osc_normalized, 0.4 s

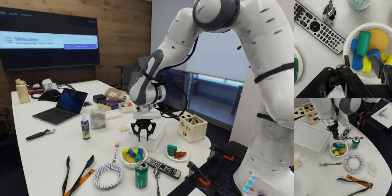R 504 111 160, -15 11 -98, 56 83 1, 42. Camera -35 572 662, 70 -62 -34, -66 -75 2

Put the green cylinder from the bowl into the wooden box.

[0.002, 0.063, -0.074, -0.007, -0.004, 0.004, 0.05]
